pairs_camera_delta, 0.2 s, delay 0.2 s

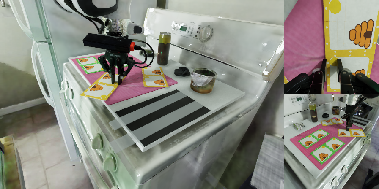R -94 -53 594, -7 83 55, -96 -20 18, 23. Camera 348, 4 -84 -54

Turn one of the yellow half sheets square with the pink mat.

position x=+1 y=-5 z=+28 rotation rx=+0.5 ry=-22.9 rz=-12.5 grip=+1
